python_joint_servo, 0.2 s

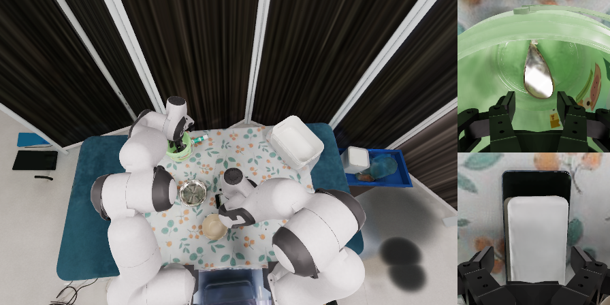R joints 20 11 13 -152 -8 163 78, 349 -11 37, 1 1 -100, -99 -11 -1, 78. L joints 4 35 -7 -102 18 123 -13, 607 266 68, -19 20 -96, -71 -70 0, 44. Camera 70 15 1187, 41 -2 -91, -4 -100 0
right.servo_j([0.346, 0.197, 0.225, -2.651, -0.139, 2.849, 1.369])
right.gripper.move(0.078)
left.servo_j([0.064, 0.606, -0.114, -1.777, 0.309, 2.149, -0.224])
left.gripper.move(0.044)

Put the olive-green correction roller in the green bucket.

right.servo_j([0.321, 0.080, 0.275, -2.628, -0.048, 2.702, 1.271])
right.gripper.move(0.038)
left.servo_j([0.067, 0.580, -0.120, -1.769, 0.297, 2.113, -0.213])
left.gripper.move(0.052)
